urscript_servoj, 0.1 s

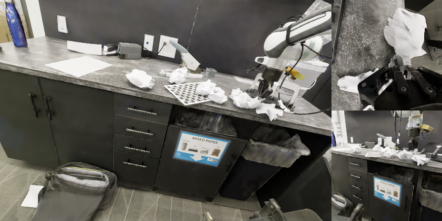R joints -43 35 25 -90 -20 121 -76, 633 -278 60, -2 -5 -100, -90 43 0, 13. Camera 32 367 358, 82 -24 -52, -18 -97 18
servoj([-0.7561, 0.6078, 0.4412, -1.5760, -0.3510, 2.1169, -1.3325])
rq_move(219)

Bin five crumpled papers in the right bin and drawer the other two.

servoj([-0.7657, 0.5573, 0.4590, -1.5419, -0.3149, 2.0327, -1.3573])
rq_move(255)
